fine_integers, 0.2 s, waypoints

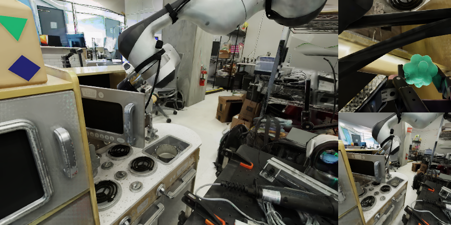R 752 141 276, 53 53 -66, -69 72 1, 40. Camera 202 413 511, 59 -72 -36, -76 -65 5
75191,14147,27620,-8675,21610,4047,3963

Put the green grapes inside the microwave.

77264,11347,28749,-5927,22008,3213,0
